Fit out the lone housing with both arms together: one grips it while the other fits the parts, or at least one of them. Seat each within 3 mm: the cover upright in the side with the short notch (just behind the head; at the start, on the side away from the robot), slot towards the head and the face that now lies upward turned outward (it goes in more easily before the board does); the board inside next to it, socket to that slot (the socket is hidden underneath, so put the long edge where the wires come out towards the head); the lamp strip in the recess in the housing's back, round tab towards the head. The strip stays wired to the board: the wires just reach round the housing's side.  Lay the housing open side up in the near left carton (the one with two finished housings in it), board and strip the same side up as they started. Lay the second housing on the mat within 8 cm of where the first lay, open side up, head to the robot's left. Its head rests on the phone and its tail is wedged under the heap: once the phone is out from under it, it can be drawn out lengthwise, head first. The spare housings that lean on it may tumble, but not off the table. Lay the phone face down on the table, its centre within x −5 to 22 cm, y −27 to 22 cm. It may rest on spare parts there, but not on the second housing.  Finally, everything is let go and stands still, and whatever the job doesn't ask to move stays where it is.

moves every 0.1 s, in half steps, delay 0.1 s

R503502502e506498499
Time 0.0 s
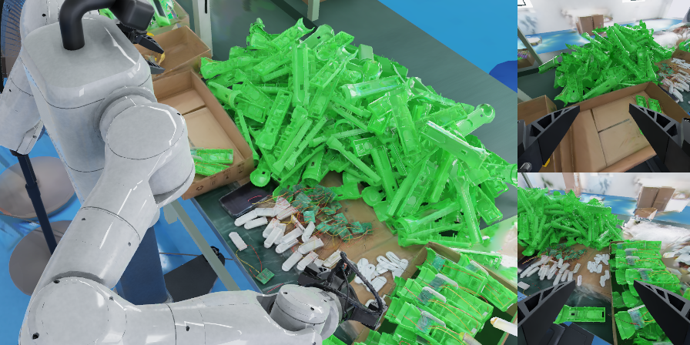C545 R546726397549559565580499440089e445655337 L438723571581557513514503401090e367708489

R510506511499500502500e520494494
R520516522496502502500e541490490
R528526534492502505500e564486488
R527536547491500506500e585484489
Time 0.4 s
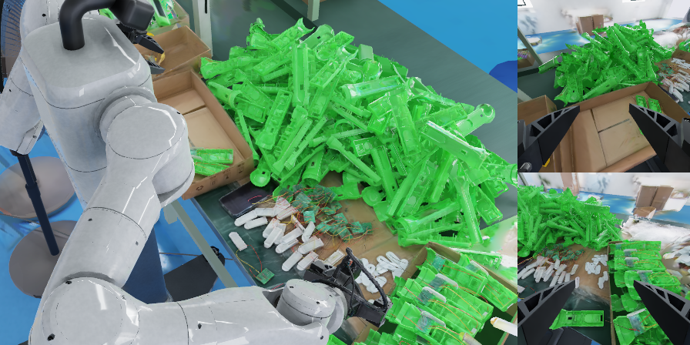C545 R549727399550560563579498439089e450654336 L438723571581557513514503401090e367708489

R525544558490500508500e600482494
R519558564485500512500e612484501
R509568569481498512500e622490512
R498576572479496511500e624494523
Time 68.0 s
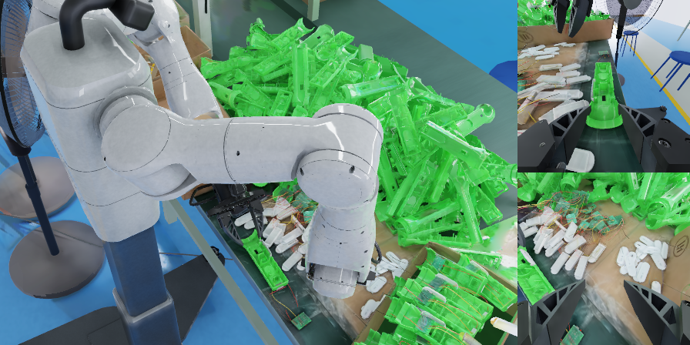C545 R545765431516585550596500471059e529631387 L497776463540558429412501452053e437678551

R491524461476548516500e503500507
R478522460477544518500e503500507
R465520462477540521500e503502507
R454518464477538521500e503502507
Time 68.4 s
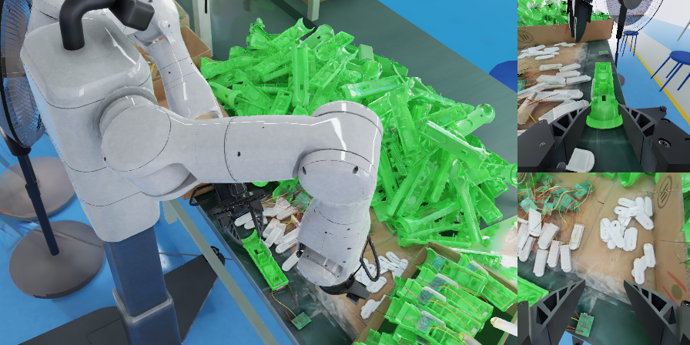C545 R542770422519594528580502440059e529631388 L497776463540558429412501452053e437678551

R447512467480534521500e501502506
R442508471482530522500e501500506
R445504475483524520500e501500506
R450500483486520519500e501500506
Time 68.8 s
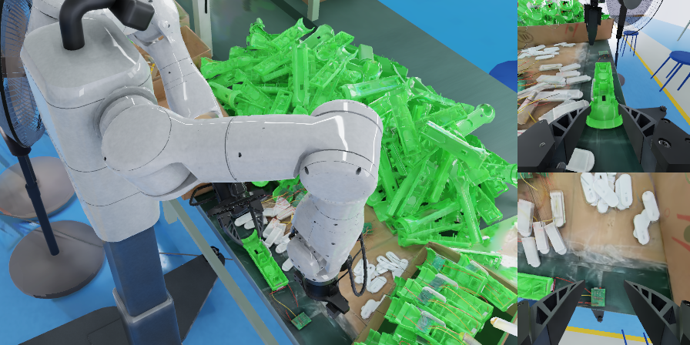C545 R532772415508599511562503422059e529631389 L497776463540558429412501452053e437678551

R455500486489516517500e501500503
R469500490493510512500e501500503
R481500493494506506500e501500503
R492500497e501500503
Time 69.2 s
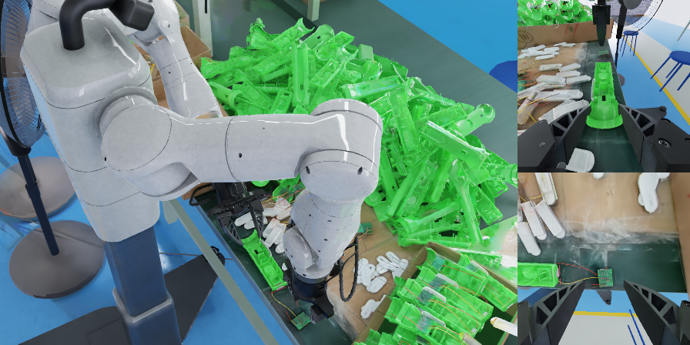C545 R524772413499600504553504416059e529631389 L497776463540558429412501452053e437678551

R496500500
hold
hold
hold
R500508496500496500490
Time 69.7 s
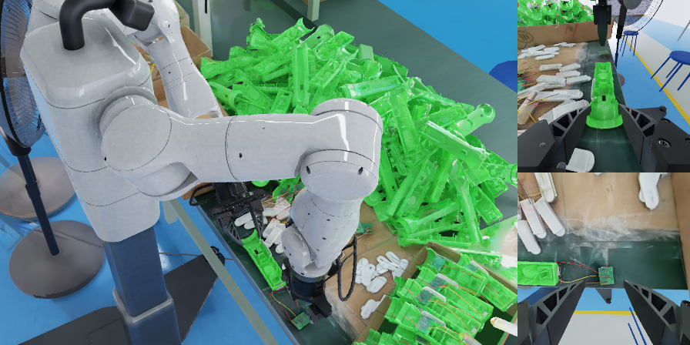C545 R523772413498600503553504415059e529631389 L497776463540558429412501452053e437678551

R500514496500492500490
R504516498500490500493
R504514500500490500488
R503514499500492500489
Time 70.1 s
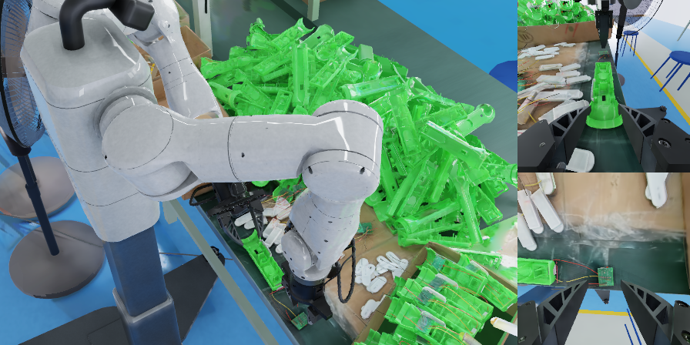C545 R523774412498600503557504418048e530633391 L497776463540558429412501452053e437678551

R503512499500494500493
R504512498500494500500
R504506500
R503506499
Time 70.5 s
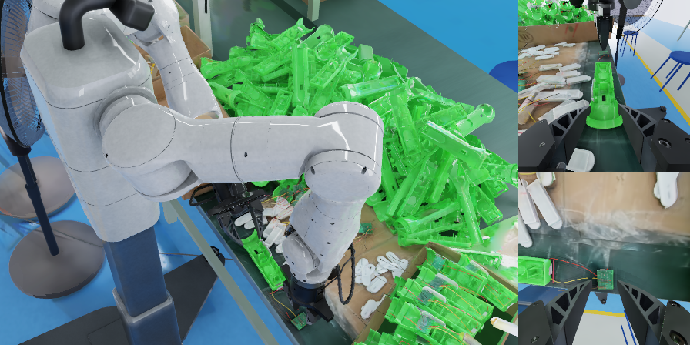C545 R523776412497600503561504421039e531635392 L497776463540558429412501452053e437678551

R503508499
R503510499498498499500
R504510500
R504510500
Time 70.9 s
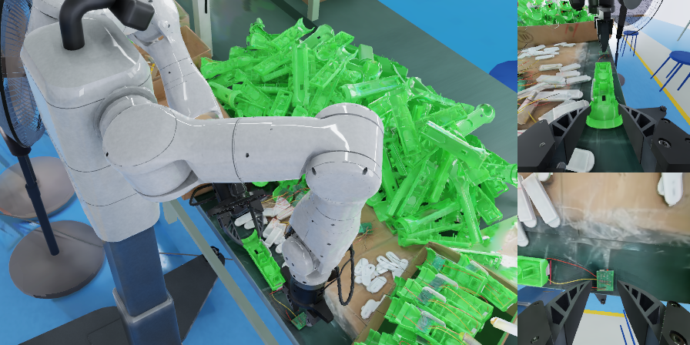C545 R523778412497600502562503421039e531636393 L497776463540558429412501452053e437678551

R504506498
R503506499
R503508499
R503510499
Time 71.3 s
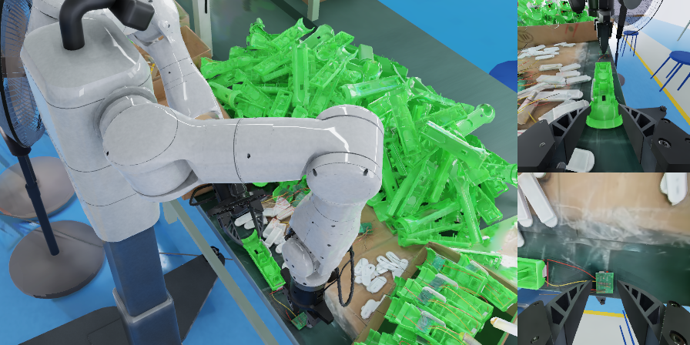C545 R523779412498600502562503421039e532637393 L497776463540558429412501452053e437678551

R503510499
R503508502
R503504502
hold
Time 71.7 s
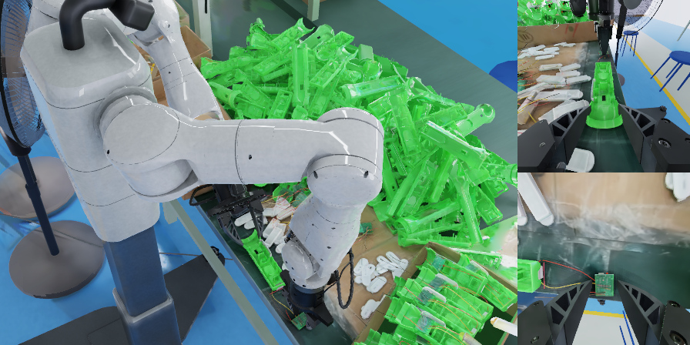C545 R523781412498600502562503421039e532639394 L497776463540558429412501452053e437678551

hold
hold
R500500500500498500461
R500500500500498500461
R500500500500500500475
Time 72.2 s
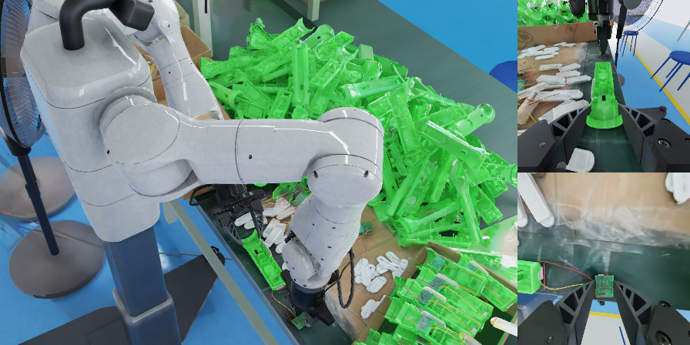C545 R524781412498600502562503422026e532639394 L497776463540558429412501452053e437678551

R501500498500500500475
R501500498500500500475
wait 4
R494488510500506500490
R486476522500514500490
R482470533502516501490
R482470536502516501490
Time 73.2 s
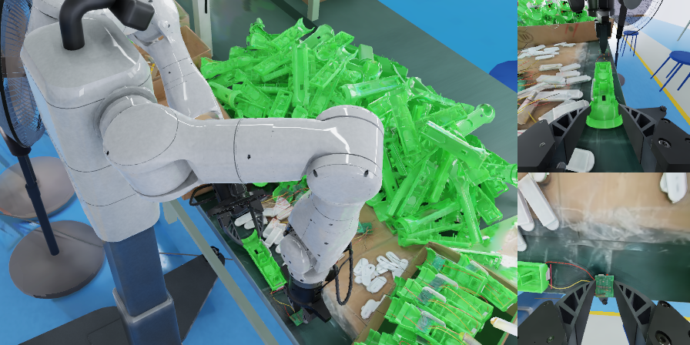C545 R522778414498600502557503418026e531637393 L497776463540558429412501452053e437678551

R482472536502514501490
R480474539502512501490
R482482536500508500490
R483488534
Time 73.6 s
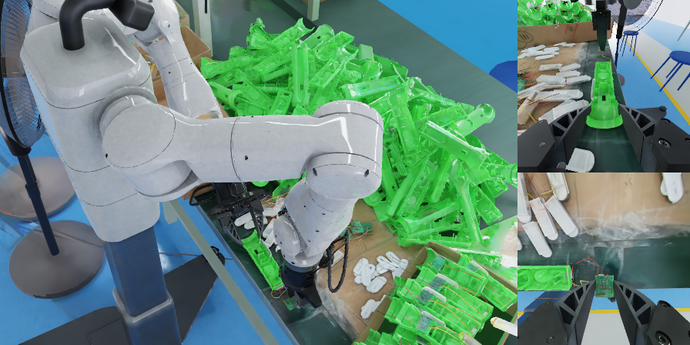C545 R519773420498600502548503413026e531634393 L497776463540558429412501452053e437678551

R484492530
R482492529
R482494529
R482494529
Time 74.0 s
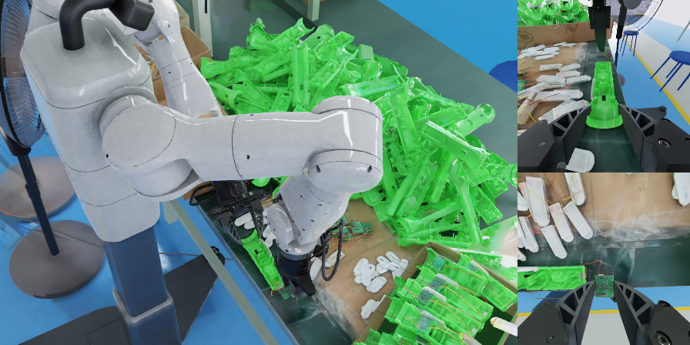C545 R517771426498600502548502412026e531634395 L497776463540558429412501452053e437678551

R482492529
R482492529
R482492529
R480492528
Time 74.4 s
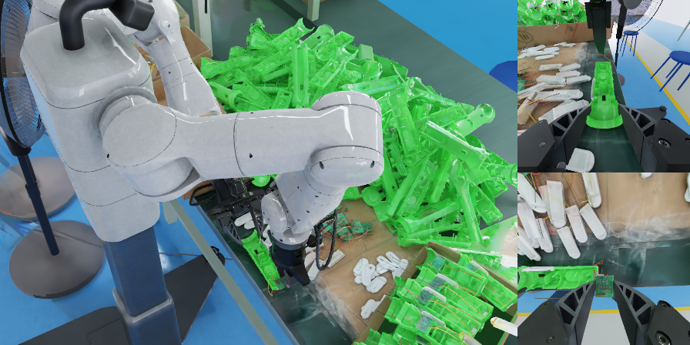C545 R514770431498600502548502412026e532634398 L497776463540558429412501452053e437678551

R480492528
R480492528
R480492528
R480492528502498501490
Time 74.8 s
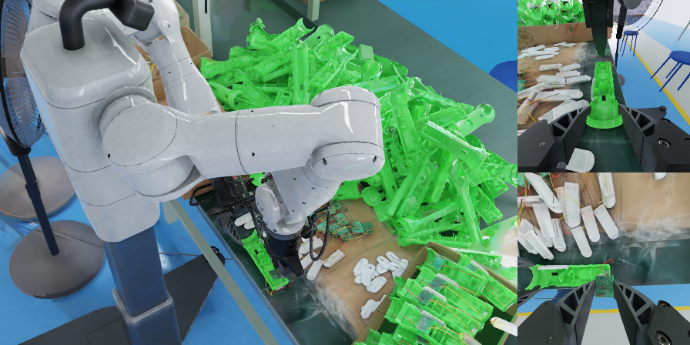C545 R511769436498600502548502412026e532635401 L497776463540558429412501452053e437678551

R479492527
R478492524503498502490
R477490526
R478490524
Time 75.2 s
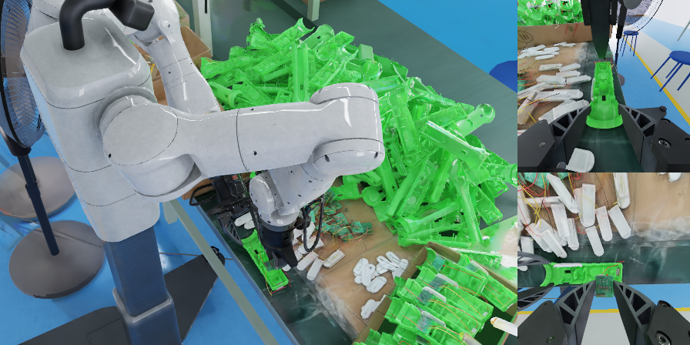C545 R508767440498600503548504412026e532635403 L497776463540558429412501452053e437678551

R478488524503500502490e501508494
R478488524e501510487
R479488522502500504490
R481496523
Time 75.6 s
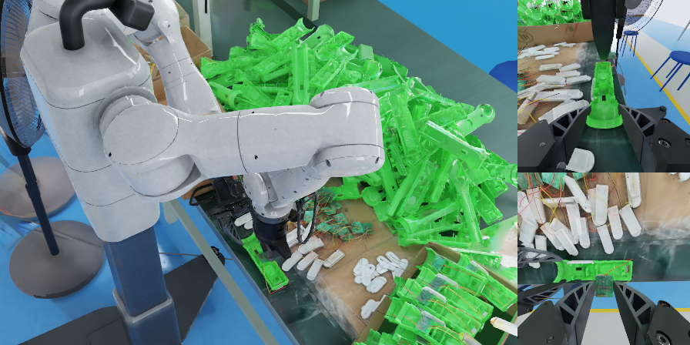C545 R505765445497600504548505412026e532636403 L497776463540558429412501452053e437678551

R485504521503498502490
R489508521
R491508518
R492508516e502522497
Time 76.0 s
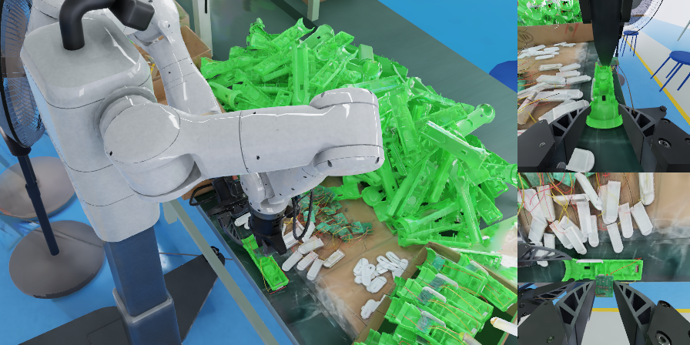C545 R502766448496600506548507413026e533638405 L497776463540558429412501452053e437678551

R492508516e503524492
R492508516
R495506516503500502490
R494506513
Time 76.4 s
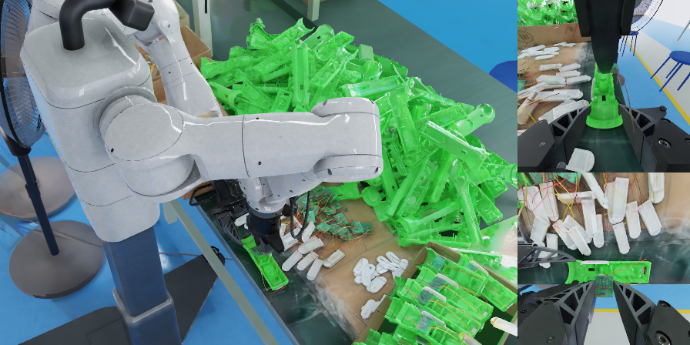C545 R501768450495600506548507413026e533642405 L497776463540558429412501452053e437678551

R494506513
R494504513
R495504511e501516494
R495504511e501518491
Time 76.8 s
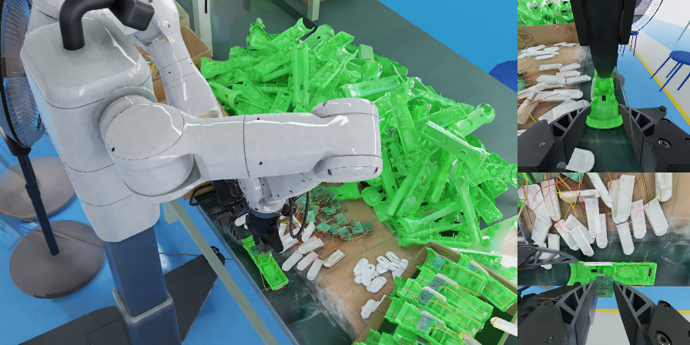C545 R501769452495600506549508413026e533643406 L497776463539558429412501452053e437678551

R496506510
R498504511
R496504510
R495504511503500502490
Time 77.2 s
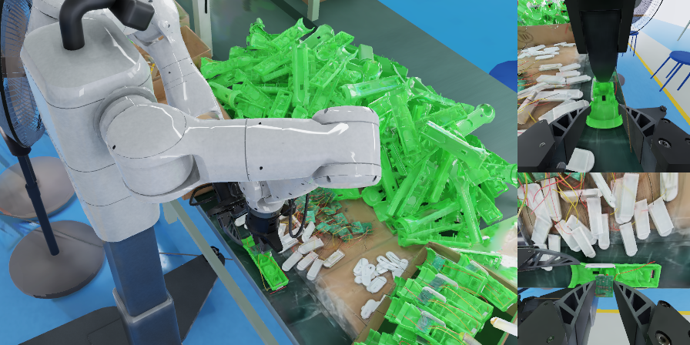C545 R500770453495600507548508413026e534646406 L497776463539558429412501452053e437678551

R495506511
R496506510
R495506511
R495506511e499516497
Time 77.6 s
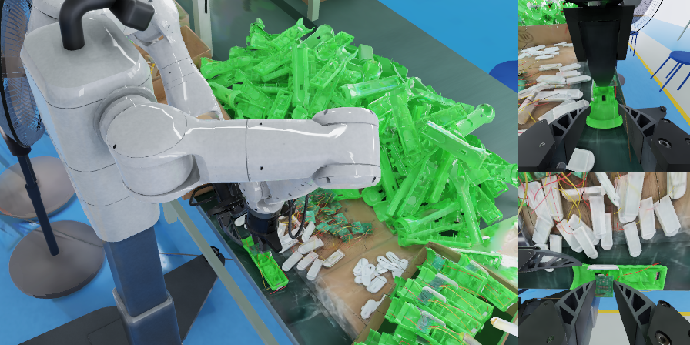C545 R500771454494600508548509413026e534647406 L497776463539558429412501452053e437678551

R497502508e500512493
R497500505
R500498504
R498498503
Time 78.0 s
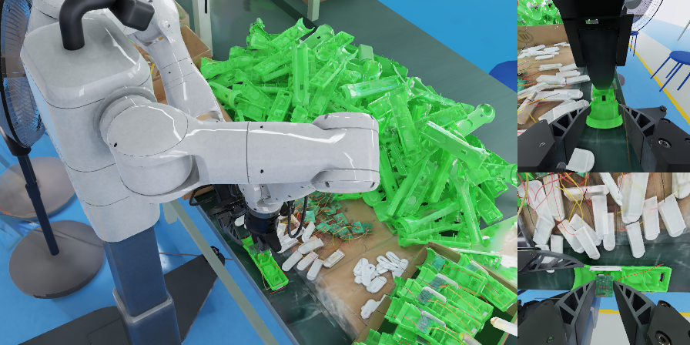C545 R500772455494600508548510413026e534649406 L497776463539558429412501452053e437678551

R498498503
R498498503
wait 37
R501502503
R500504507
R500506507
R503506507499500497490
R503506507
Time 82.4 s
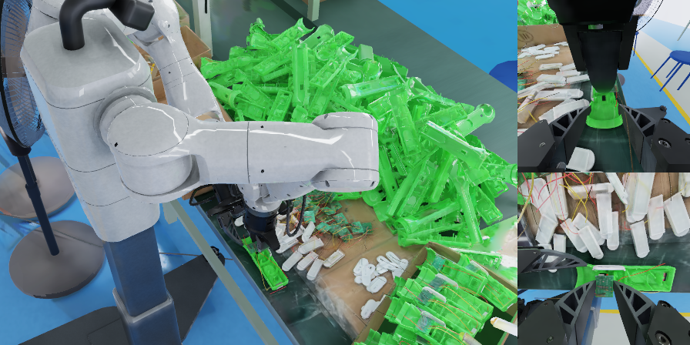C545 R499773456494600508548510413026e534649407 L497776463540559429412501452053e437678551

R505504510
R507504511
R508502510
R508502510
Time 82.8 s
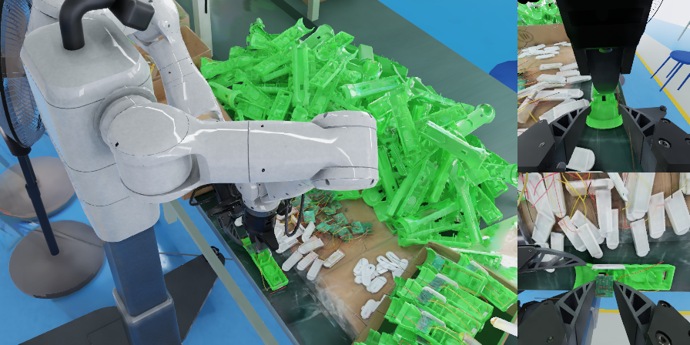C545 R498773456494600506549508413026e534650409 L497776463540559429412501452053e437678551

R507502511
R508502510
R506500509
R505500510
R507500511
R508500510
R506500509e500508493
R506500509
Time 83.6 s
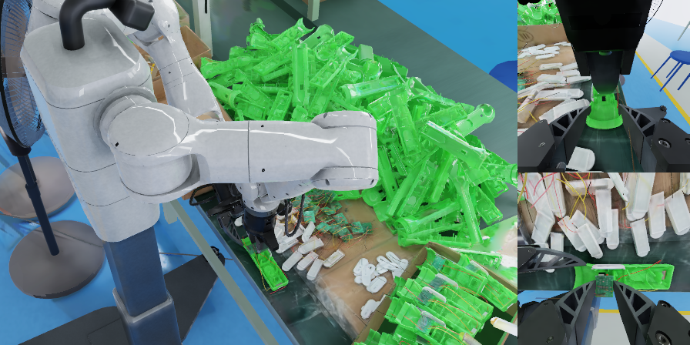C545 R498773456494600506549508413026e534650408 L497776463540559429412501452053e437678551

R507500511
R508500510
R506500509
R506500509
R508500510
R508496510
R506492509
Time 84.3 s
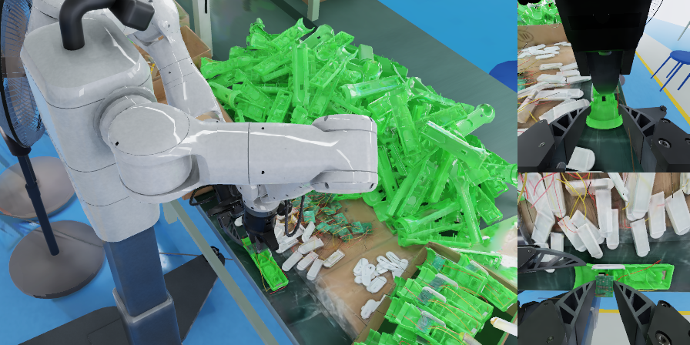C545 R498773456494600506548508413026e534651408 L497776463540559429412501452053e437678551

R506490509
R506488509
R506492506
R504496505 L501504503
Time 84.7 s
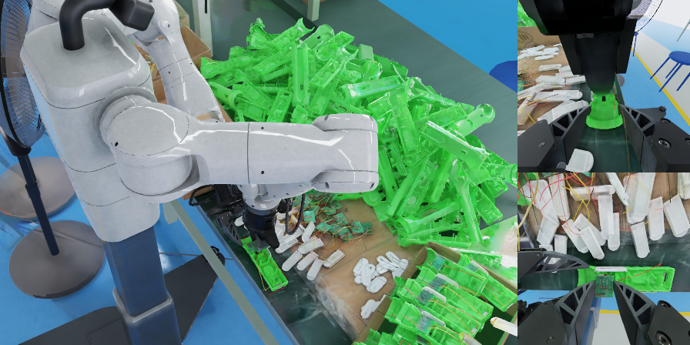C545 R499772457495600507548509413026e534650407 L497776463539558429412501452053e437678551

R503498502 L501504503
R503498502 L501504503
R503498502 L501502503
R503498502
R502498504
hold
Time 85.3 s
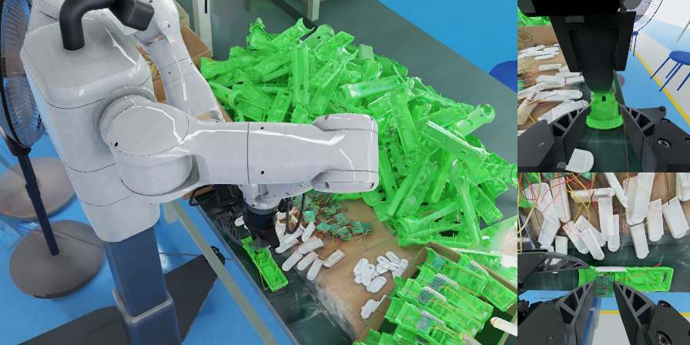C545 R499771457495600507548509413026e534650407 L497776463539558429412501452053e437678551

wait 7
R500502500
R500504500
R501506498
R499508497
R499508497
R498508496
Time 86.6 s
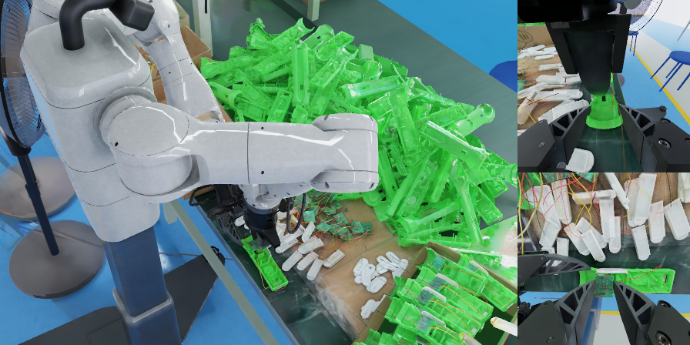C545 R499772458495600508548509413026e534650407 L497776463539558429412501452053e437678551

R499508497
R499508497
R500508496e500514493
R499508494e500514493
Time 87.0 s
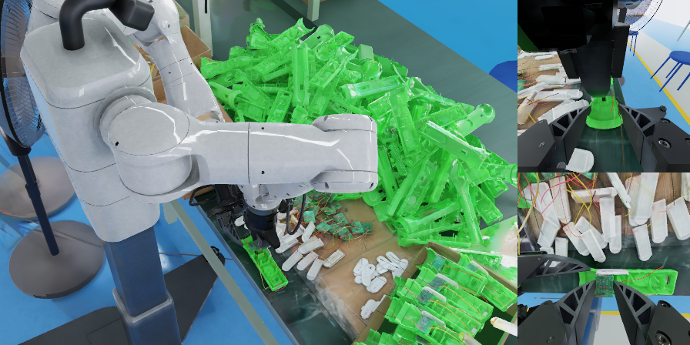C545 R499773458495600508549509413026e534651408 L497776463539558429412501452053e437678551

R498508496
R500500500
R500500500
hold
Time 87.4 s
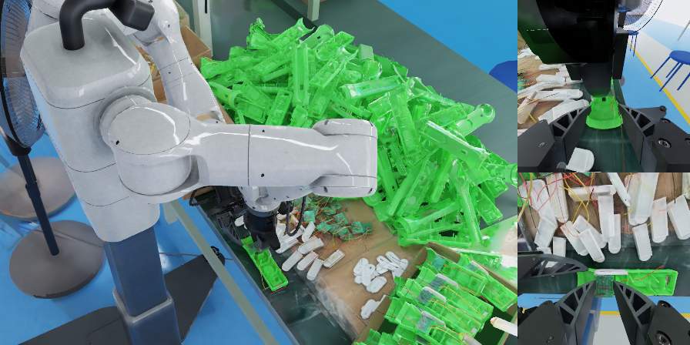C545 R499774457495600508548509413026e534652407 L497776463539559429412501452053e437678551

hold
hold
hold
hold
R499500497
R499500494
R499500494
R499500494
R498500496
R498500496
R498500496
R499502497
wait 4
R499504497
R499506497
R498506499
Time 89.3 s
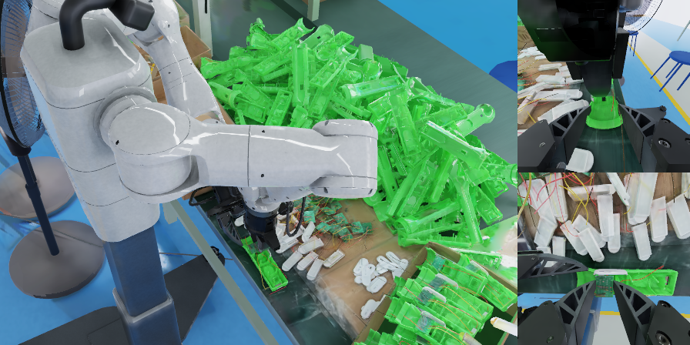C545 R499774457495600508548509413026e534652406 L497776463539558429412501452053e437678551

R500504500
R500504500
R501506498
R501506498
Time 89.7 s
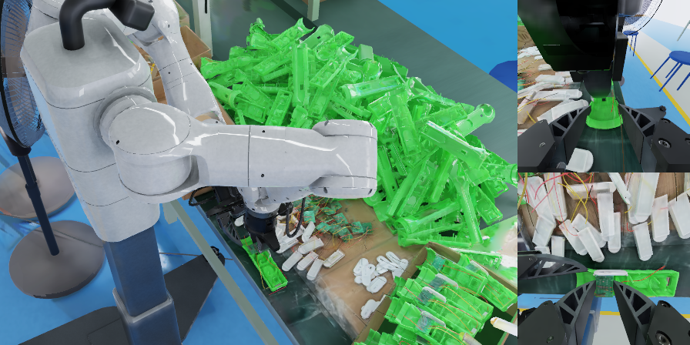C545 R499775457495600508548509413026e534653407 L497776463539558429412501452053e437678551

R501506498
R501506498
R501506498501498498490
R501506498504496498490
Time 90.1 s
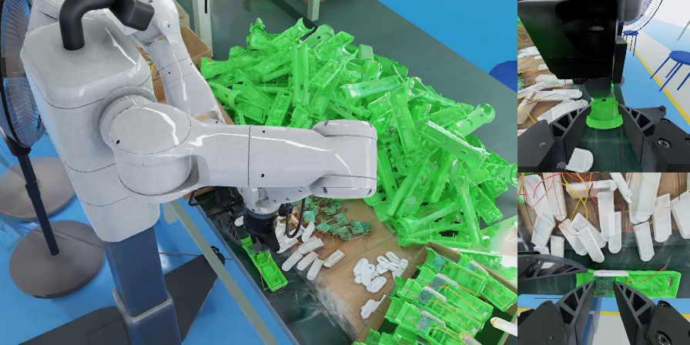C545 R499775457495600508549510413026e534653407 L497776463539559429412501452053e437678551

R500500500500500500490
R500500500500500500490
hold
hold
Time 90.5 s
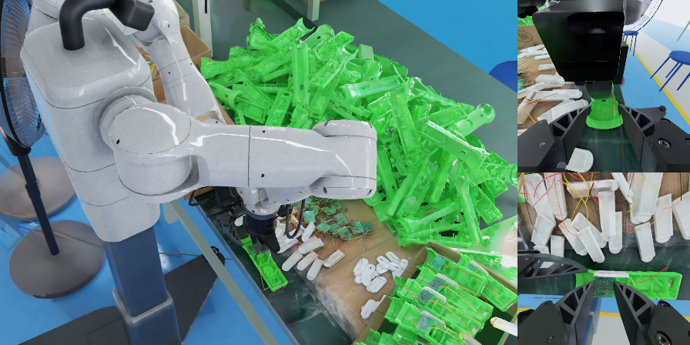C545 R499776457495599509550510414026e534653407 L497776463539558429412501452053e437678551

hold
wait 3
R500500500500500500514
R500500500500500500506
hold
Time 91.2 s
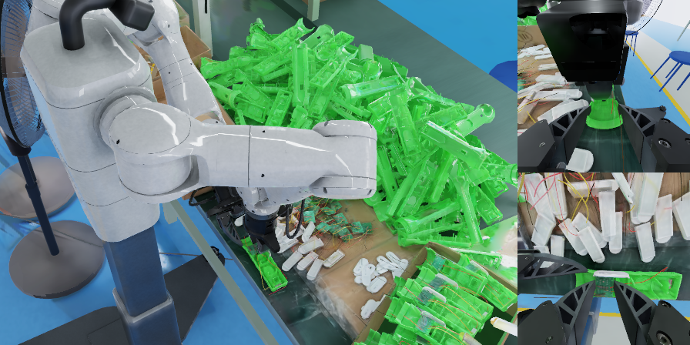C545 R499776457495600509550510414030e534653407 L497776463540558429412501452053e437678551

hold
hold
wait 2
R503484499
R505470496
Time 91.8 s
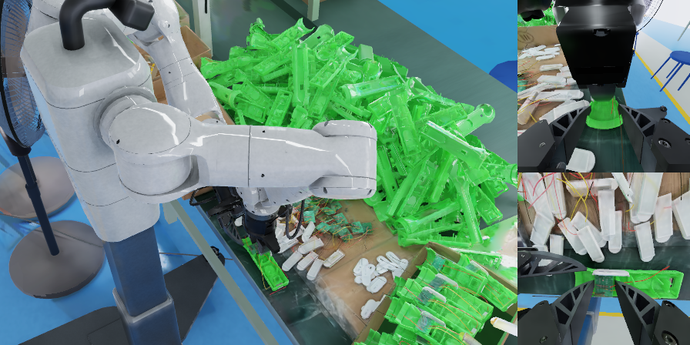C545 R499775457495600509550510414032e534653407 L497776463540558429412501452053e437678551

R511474486497502498493
R515488476495502497493
R517496473
R519496474495502497493
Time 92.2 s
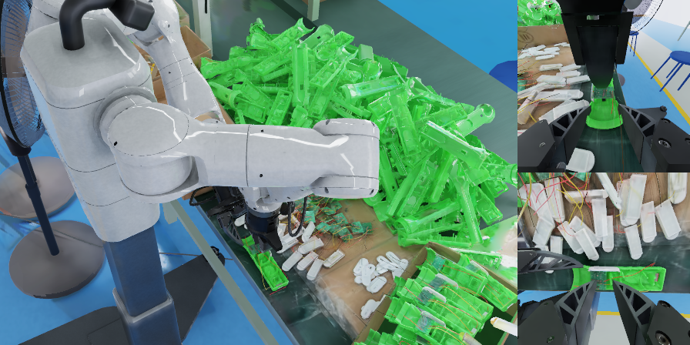C545 R501772454496600507550508413026e534650404 L497776463540558429412501452053e437678551

R519496474495502497494
R515496476495502497500
R512498481
R510498485497502498493
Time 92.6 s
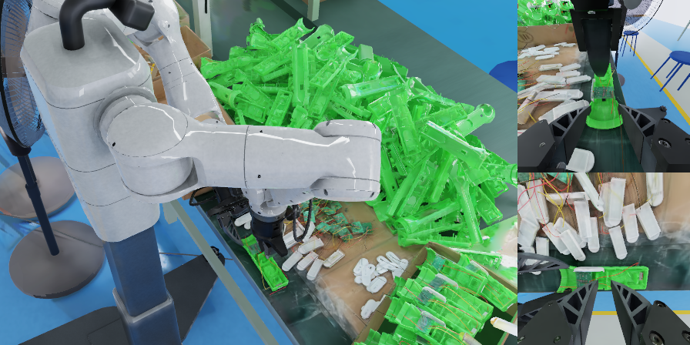C545 R504771449498600504549504413020e533648401 L497776463540558429412501452053e437678551

R513498482497502498493
R513498482
R512500484497500498500
R508500486
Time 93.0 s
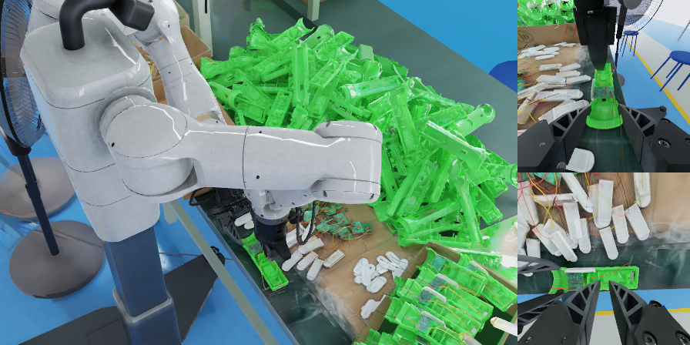C545 R506771446499600502548502412014e533647400 L497776463540558429412501452053e437678551

R506504490498502499495
R507506493498502499495
R506510494
R504510493
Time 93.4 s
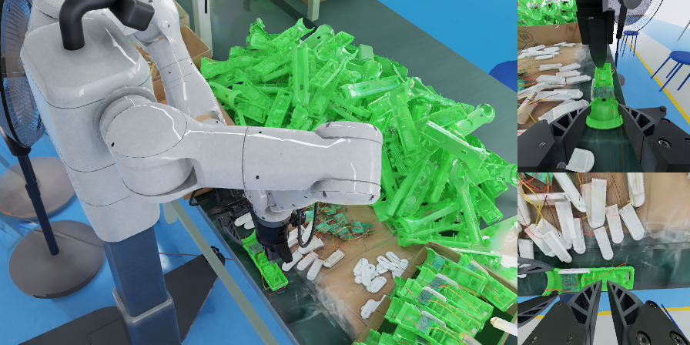C545 R507772445500600501547501412008e533647399 L497776463540558429412501452053e437678551

R504510493
R503506495
R502506497500500500492
R501508498500500500492
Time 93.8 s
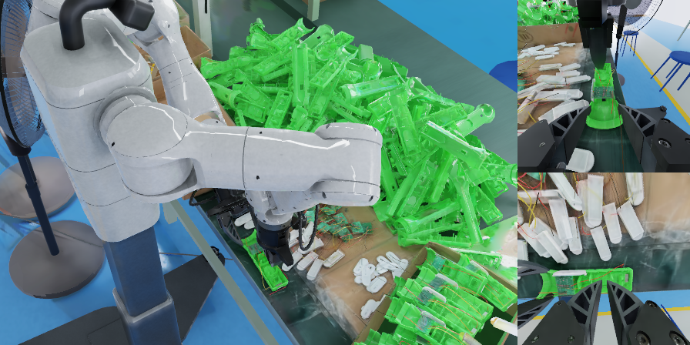C545 R507773444500600500547500412005e533648399 L497776463540558429412501452053e437678551

R501510498
R503510499
R503510499
R503510499
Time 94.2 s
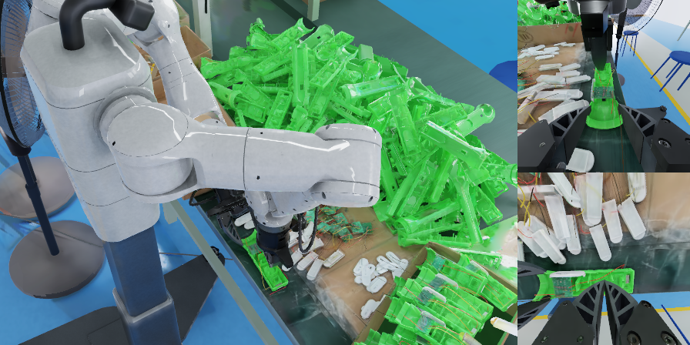C545 R507775444500600500547500412000e533649400 L497776463540558429412501452053e437678551

R502510501
R502510501
R502506501
hold
